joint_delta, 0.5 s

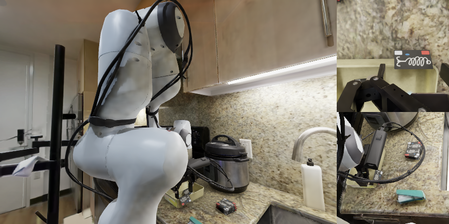R joints 29 0 2 -158 1 158 -58, 333 201 55, 0 0 -100, -100 1 0, 78. Camera -100 -287 404, 59 80 6, 81 -59 -4

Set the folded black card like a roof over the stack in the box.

R500497500497500500500474
